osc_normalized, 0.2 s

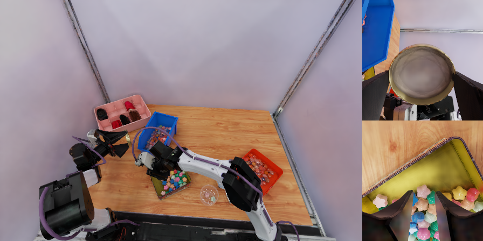R 241 145 54, 5 51 -86, 100 -6 2, 32. L 332 301 213, 85 -53 -1, 2 2 100, 85. Camera -92 31 849, 66 3 -75, 7 -100 2

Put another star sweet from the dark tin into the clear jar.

[-0.006, -0.010, -0.064, -0.016, 0.008, -0.004, 0.29, 0.000, 0.000, 0.000, 0.000, 0.000, 0.000, -0.58]
